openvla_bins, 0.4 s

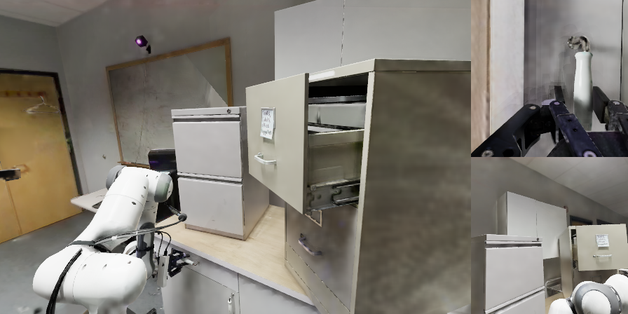R -252 532 1190, 77 11 63, -11 99 -3, 35. Camera 689, -4 -97 -22

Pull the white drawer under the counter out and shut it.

126 129 126 126 128 129 0
